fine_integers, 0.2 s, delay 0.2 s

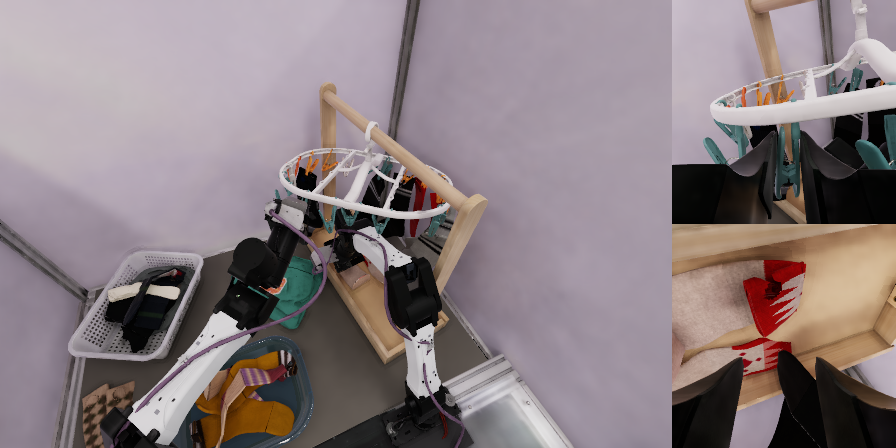R 492 -317 99, 37 5 -93, 92 11 37, 55. L 410 -155 468, 70 -64 32, -61 -77 -20, 17. Camera -59 -41 916, 63 -26 -73, -38 -92 0
49231,-31678,9887,19049,21430,4197,5504,41012,-15537,46845,14403,-7441,21793,1701

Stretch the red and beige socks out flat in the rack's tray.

42889,-32691,11053,19601,22155,2767,4985,41027,-15516,46846,14396,-7445,21794,1170
